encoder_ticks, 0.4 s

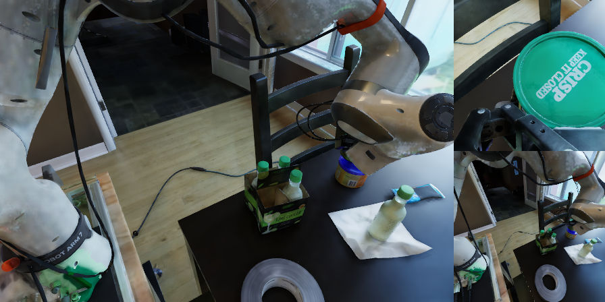R joints -9 40 -12 -96 70 132 64, 726 -136 113, 46 49 -74, 72 -69 0, 81. Camera 158 -400 573, 38 65 -66, 85 -53 -3
1946,2505,1906,961,2845,3545,2773,81

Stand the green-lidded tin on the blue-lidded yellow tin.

1937,2545,1912,981,2868,3558,2754,41
